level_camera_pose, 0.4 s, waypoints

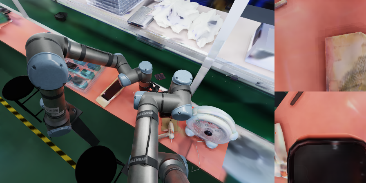R 177 762 361, 0 100 0, -11 0 99, 69. L 41 888 534, 0 100 -1, -61 -1 -79, 9. Camera 944, -1 84 55, 100 1 0
R544690340500600500489500599069 L510722383500600499439499421009

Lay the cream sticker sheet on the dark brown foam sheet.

R544690340500600500488500599029 L502702388500600499439499421000
